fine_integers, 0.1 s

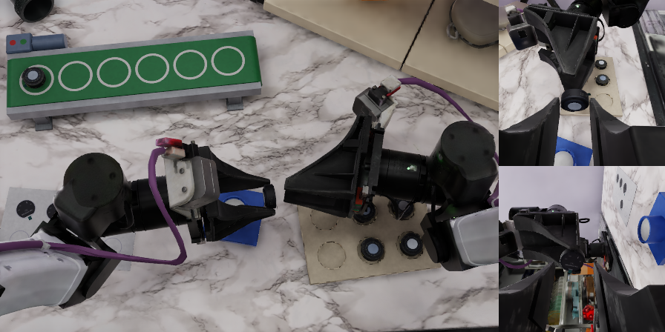R 271 -41 131, 17 99 -4, 0 -4 -100, 43. L 254 0 140, 19 -98 -1, -98 -19 0, 29. Camera 23 18 853, 35 0 -94, 3 -100 1
27117,-4086,13130,-16022,1316,-1304,4315,25397,-13,13953,13581,-11187,13429,2875

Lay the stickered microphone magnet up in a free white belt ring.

27328,-6883,13376,-17924,292,-1609,4386,26857,3014,13602,15031,-11412,12765,0
